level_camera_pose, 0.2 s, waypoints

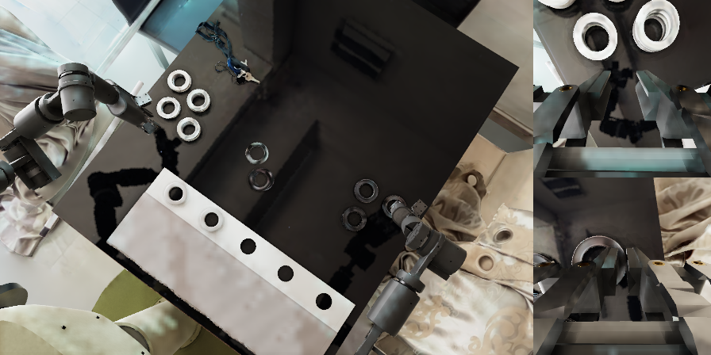R 383 1174 130, 24 94 25, 71 0 -70, 9. L -320 1119 378, 19 98 4, 56 -8 -82, 28. Camera 1202, 0 98 19, 100 0 0
R596794283524594525571500430009 L420780344519598504556492418028

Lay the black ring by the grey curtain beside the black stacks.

R596794283524594525572500431007 L407776341510599499570492429030
